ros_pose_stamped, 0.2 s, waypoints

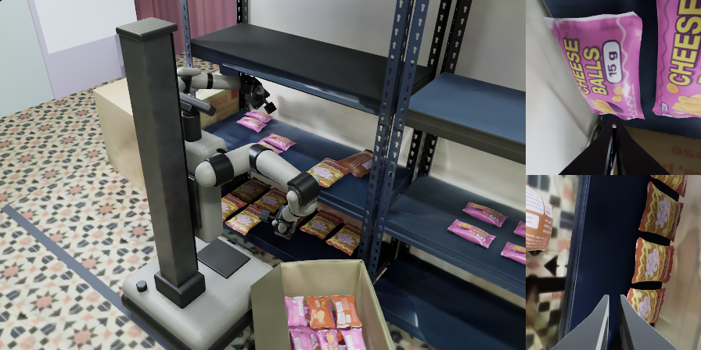R 250 -210 365, 52 37 -77, 78 17 60, 8. L 586 241 632, 31 36 -88, -95 18 -26, 3. Camera -892 -1052 1592, 63 53 -56, 65 -76 0
right_pose: {position: {x: 0.2502, y: -0.2096, z: 0.3647}, orientation: {x: 0.559, y: 0.757, z: 0.321, w: 0.105}}
right_gripper: {position: 0.0085}
left_pose: {position: {x: 0.5863, y: 0.2415, z: 0.6316}, orientation: {x: -0.640, y: 0.728, z: 0.032, w: 0.243}}
left_gripper: {position: 0.0028}

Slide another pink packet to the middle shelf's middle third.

right_gripper: {position: 0.0082}
left_pose: {position: {x: 0.5837, y: 0.2438, z: 0.6287}, orientation: {x: -0.640, y: 0.730, z: 0.033, w: 0.238}}
left_gripper: {position: 0.0034}
